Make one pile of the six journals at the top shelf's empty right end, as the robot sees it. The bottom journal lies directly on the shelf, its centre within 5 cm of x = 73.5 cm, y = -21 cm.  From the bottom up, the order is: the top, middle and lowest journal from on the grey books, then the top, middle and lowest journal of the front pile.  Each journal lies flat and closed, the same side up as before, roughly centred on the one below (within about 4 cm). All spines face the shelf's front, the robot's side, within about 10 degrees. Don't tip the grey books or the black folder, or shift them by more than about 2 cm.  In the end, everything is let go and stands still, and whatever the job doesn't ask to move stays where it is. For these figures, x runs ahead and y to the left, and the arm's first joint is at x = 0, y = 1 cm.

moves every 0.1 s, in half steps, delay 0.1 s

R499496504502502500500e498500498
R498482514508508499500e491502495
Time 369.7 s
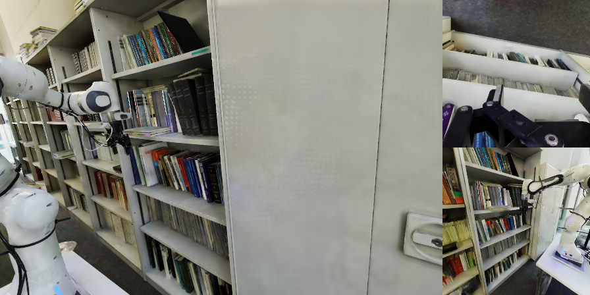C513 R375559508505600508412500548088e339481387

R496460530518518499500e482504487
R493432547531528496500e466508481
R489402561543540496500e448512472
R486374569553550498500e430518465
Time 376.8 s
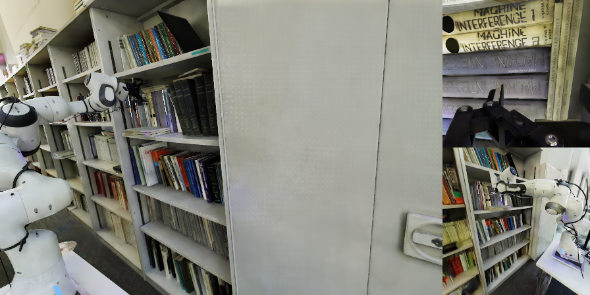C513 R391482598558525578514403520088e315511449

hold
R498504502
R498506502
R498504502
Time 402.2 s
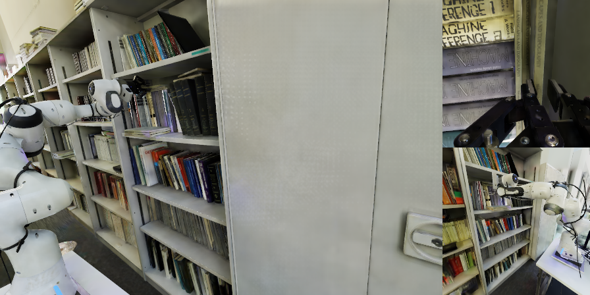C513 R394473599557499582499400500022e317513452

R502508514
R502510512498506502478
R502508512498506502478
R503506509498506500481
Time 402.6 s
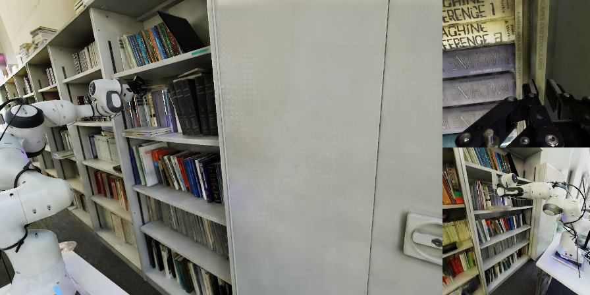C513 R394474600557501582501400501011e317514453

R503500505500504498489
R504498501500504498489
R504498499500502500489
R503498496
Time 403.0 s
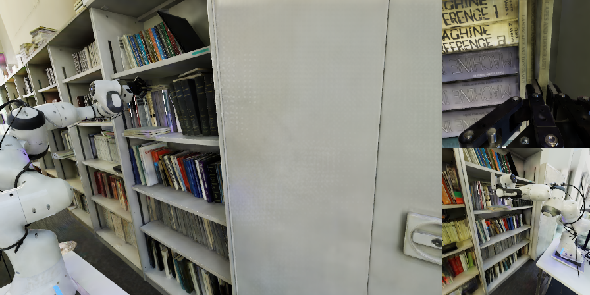C513 R394474601559501581500400501011e317516454

R503498496
R503498496
R503498496
R491492480502500498490
R481488465505500495490
R465486438505500495490
R450486416507500495490
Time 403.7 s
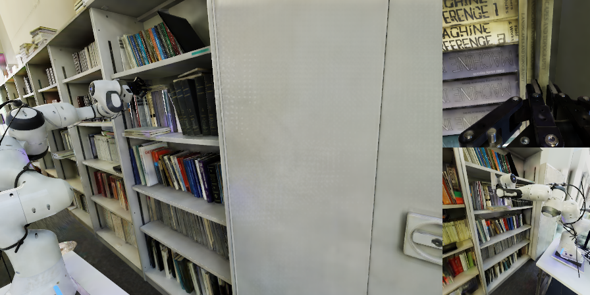C513 R393474599559500580500400500011e314516452

R452488418505500495490
R451496410
R455500406
R456502399
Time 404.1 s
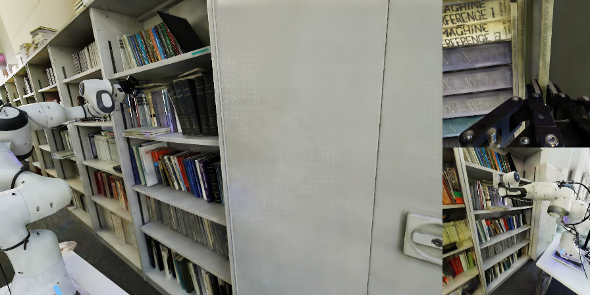C513 R386472589560499580499400499011e305514444

R466504416503500496490
R464504414
R465506410
R460504401503502496490
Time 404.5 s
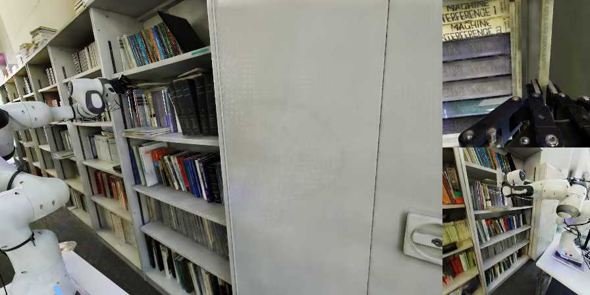C513 R380471579560499580500400499011e298513434

R466504416
R464504414503502494490
R465508410501502494490
R464508402501504494490
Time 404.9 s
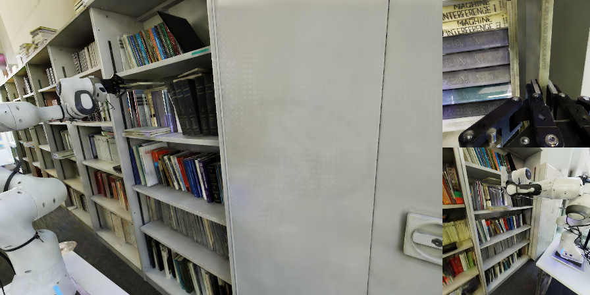C513 R375470568561498580500400498011e291513424

R470508417499502494490
R473508411
R478508406
R481508394496502497490
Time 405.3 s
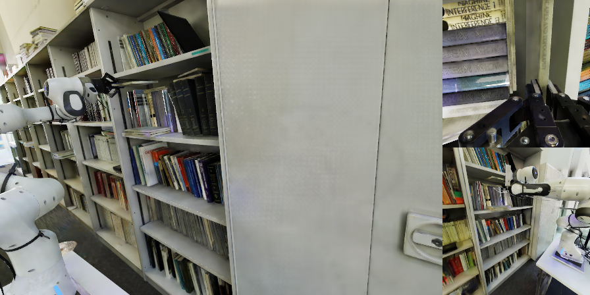C513 R370469557561497579499400497011e286515415

R487510413
R491510410
R496510406
R501508397
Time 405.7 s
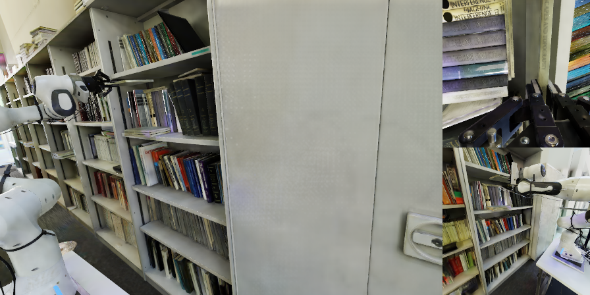C513 R368468545561498579500400497011e282516404

R502510415
R511512415
R523512412
R534512404
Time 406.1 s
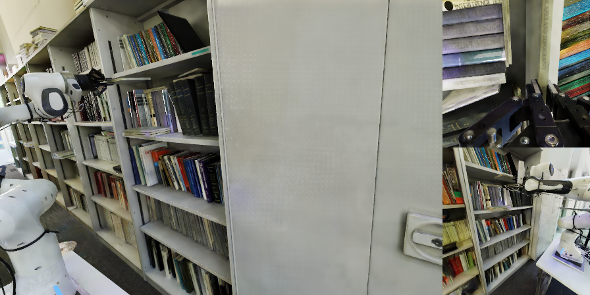C513 R369467533562498579500400497011e281517395

R530514424
R539516431
R550516437
R563514432497500495490
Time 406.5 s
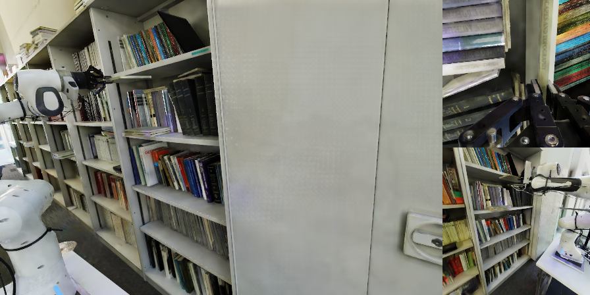C513 R374466522562499578501400498011e282516386

R554514449
R557514454497498495490
R561516456497496495490
R570514452497496493490
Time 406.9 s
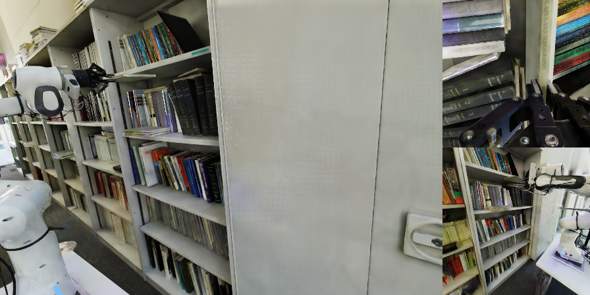C513 R383466512564499577501400498011e286513380

R556516464497494493490
R558518466497494493490
R560518466497494493490
R567516459497496493490
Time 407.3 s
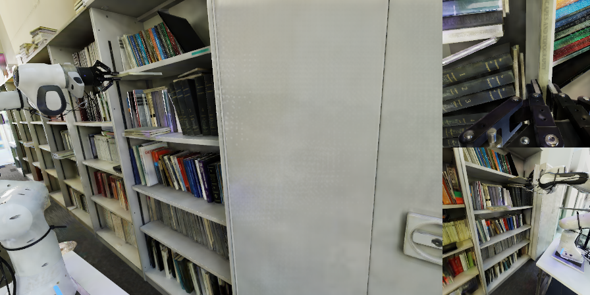C513 R393465504563499577502400497011e292508374

R553516471495496493490
R553516471495496493490
R555516470495496491490
R562514463495496491490
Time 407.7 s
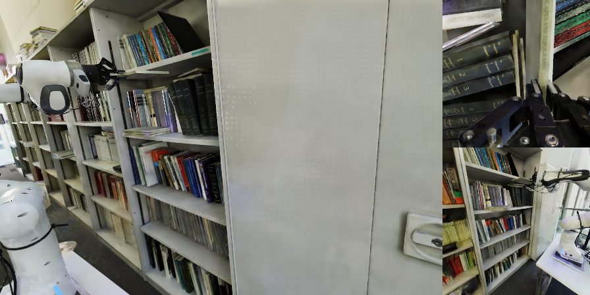C513 R403465496563499577503400497011e299504367

R548516475495496491490
R550518475493496491490
R552516475494498489490
R559514468494498489490
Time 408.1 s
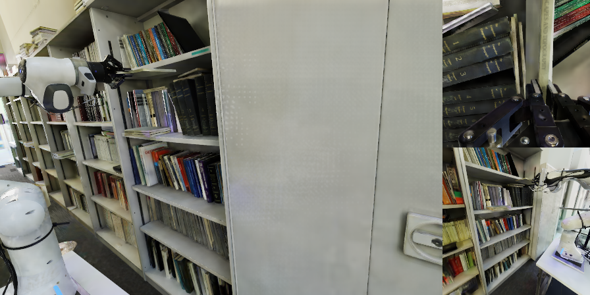C513 R413465488563499578503400497011e306502361

R546514478494498489490
R546514478493496491490
R548514477493496491490
R557514470493496491490
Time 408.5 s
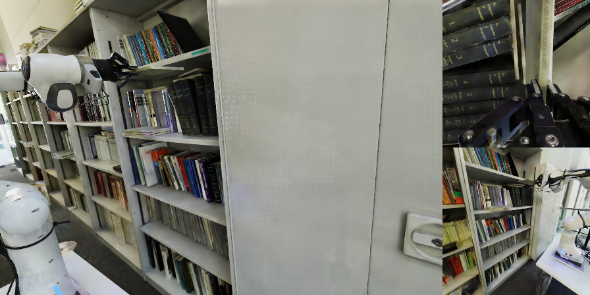C513 R423464481563499577503400497011e312500356

R543514482493496491490
R543514484493496491490
R543512484494496489490
R552510477494496489490
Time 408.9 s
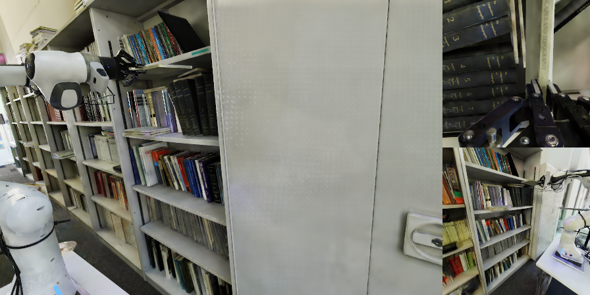C513 R433465473564499577503400496011e318500351

R539506485494496489490
R541494486496494489490
R541484486494494489490
R547476481493494491490
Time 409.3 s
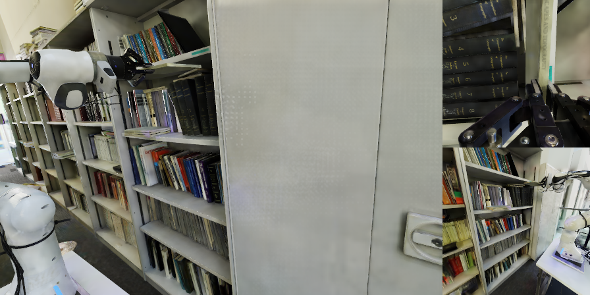C513 R442465465565499576503400496011e323500347

R554452480493492491490
R558426480493492491490
R552394492493492491490
R548374503491494491490
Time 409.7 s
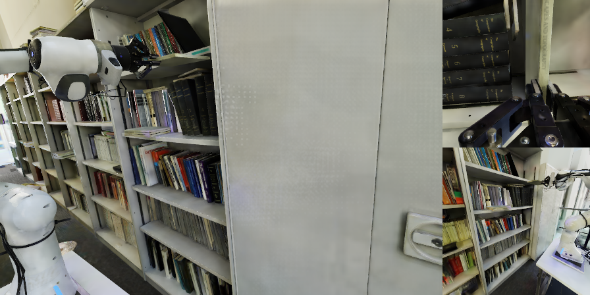C513 R452457455564498577503400495011e327500346

R538382520491494491490
R536398530489496492490
R527440538489498494490
R518472545490498497490
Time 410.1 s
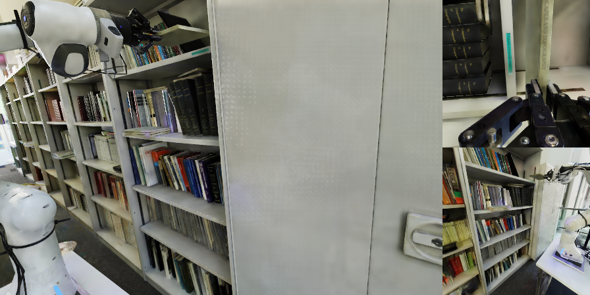C513 R456440450563496578500400495011e329497349

R509496548490498499490
R503506547490498499490
R499508544492498499490
R498506542492498497490
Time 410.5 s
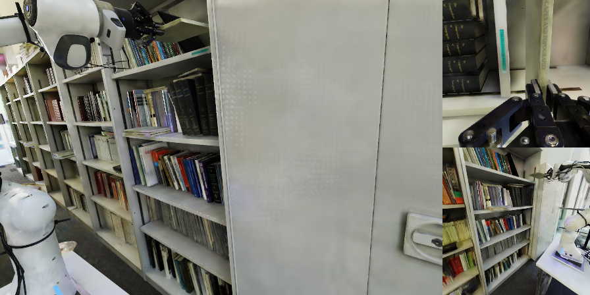C513 R458439452563497578500400496011e331495352

R496504540494498497490
R495500532
R495496519
R497494506
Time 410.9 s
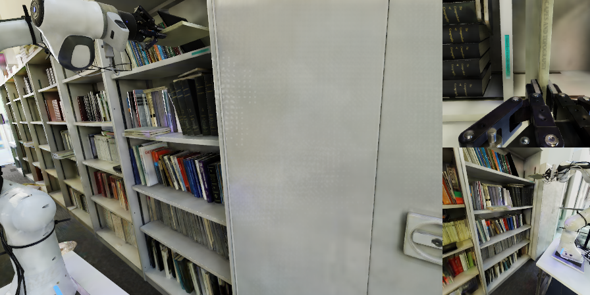C513 R458440457562500578499400500011e331493354

R496494497
R497496493
R499498496
R499500496
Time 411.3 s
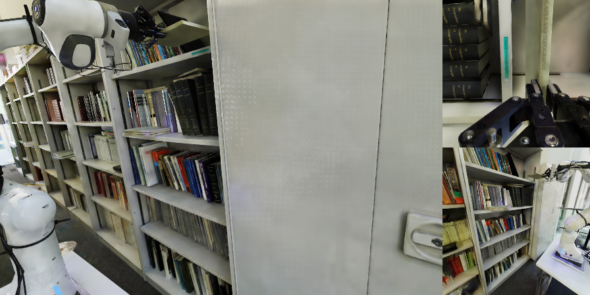C513 R458439457562499578499400500011e332493354

R499502496
R499502496
R499504496
R500506498
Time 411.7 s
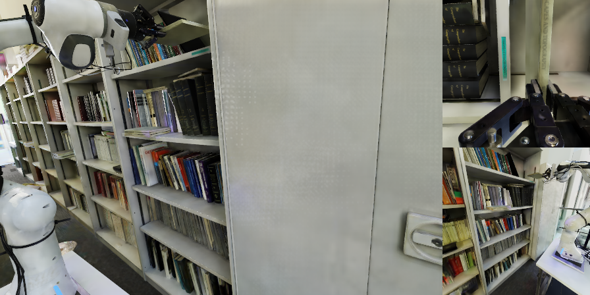C513 R458439457562498578499400499011e332493354

R500506500
R500506500
R498504500
R498502500
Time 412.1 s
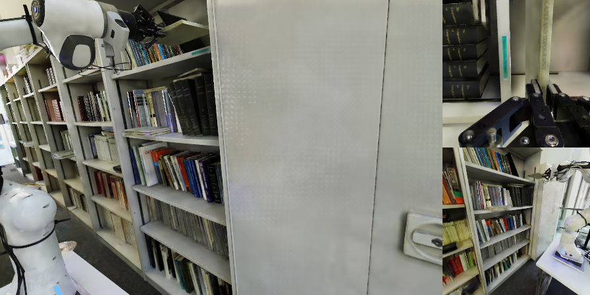C513 R458439457562498578499400499011e332493354

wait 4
R512504518
R525510536
R542514559
R558518575
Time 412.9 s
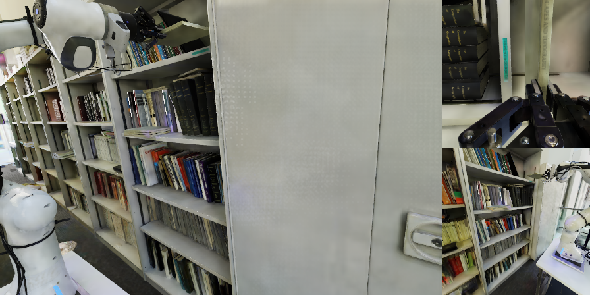C513 R458440459562498579499400498011e335492354

R558514569
R564508570
R566502571498502500490
R560496561
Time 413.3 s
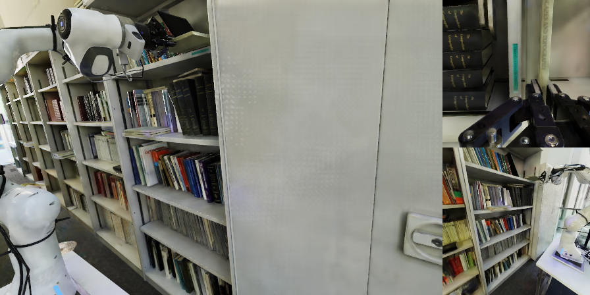C513 R465445470562499579500400500011e342489358

R561494564
R563494566
R561494564
R562494562
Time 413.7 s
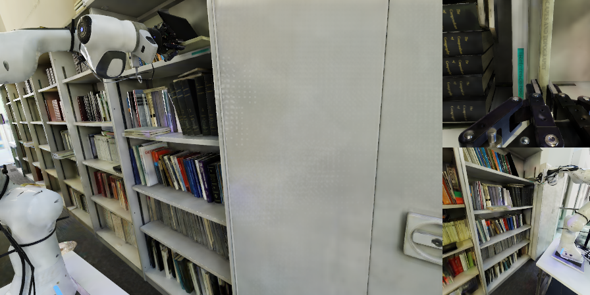C513 R472447479562500579500400500011e350486364

R558494557
R557494555
R550494546
R543494539
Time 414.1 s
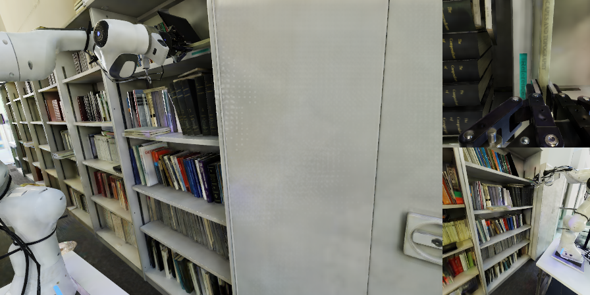C513 R478447486562499579500400499011e356484370

R533496525
R524496516
R519496509
R516496504
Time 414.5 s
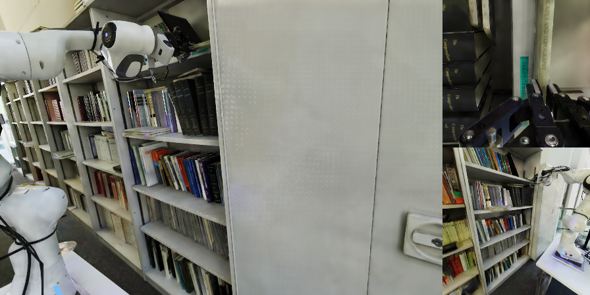C513 R480447489562499578500400499011e359483374

R512496502
R508496499
R504496499498500500518
R502496498498498500518
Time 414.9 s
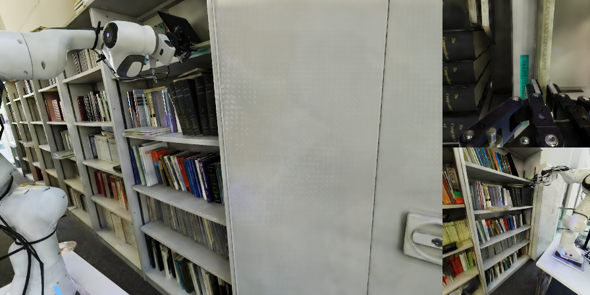C513 R481447489563499578499400499011e359483374

R503496496500498500517
R502504500498498502509
R502512502
R499514504
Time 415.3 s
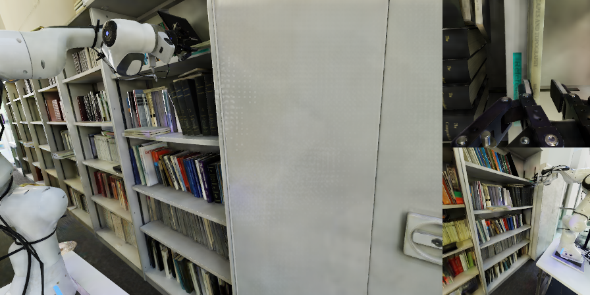C513 R481445488563498578499400499029e359483375

R502512502
R502510500
R502506498
R501504496
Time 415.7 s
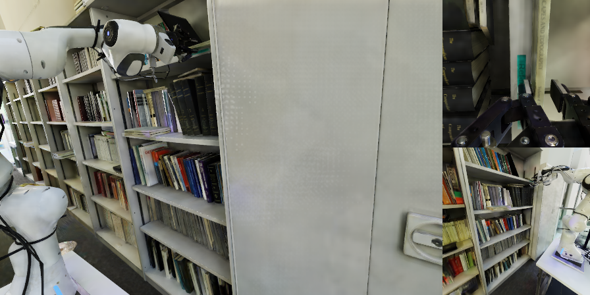C513 R481446489562500579500400500029e359483375

R500502498
R483500481
R467500465
R449500450
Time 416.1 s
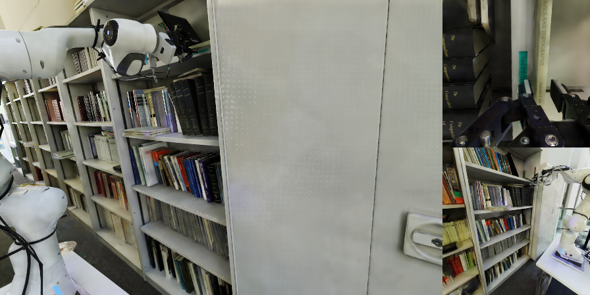C513 R481446487563500578499400501029e357483374

R432502443
R416498463
R405496488
R400498518
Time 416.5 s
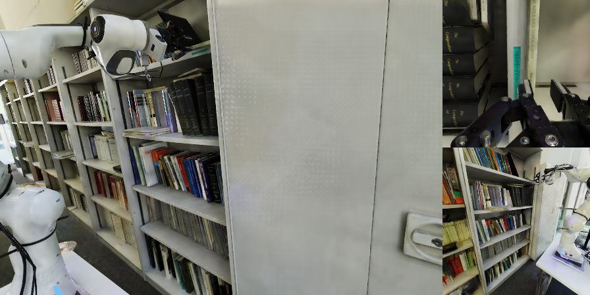C513 R473444481563499578499400500029e350484371

R400500536
R407502543
R410508545
R415510544
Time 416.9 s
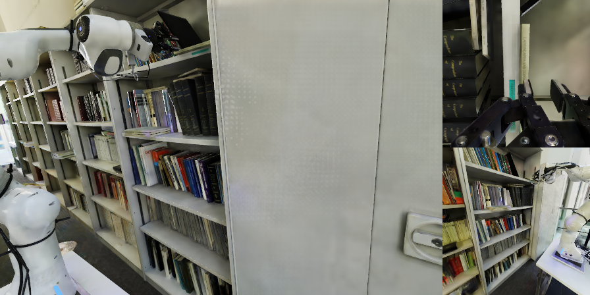C513 R460443489560500580500400501029e343484371

R415512544
R437510527
R437514527502504498500
R435518529
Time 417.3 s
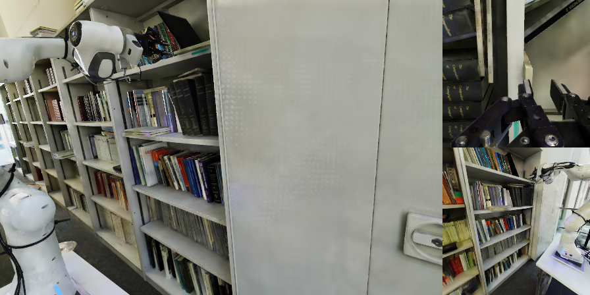C513 R450445497560502580500400502029e337483374

R424520537504502499500
R435514527
R433516528
R433516528
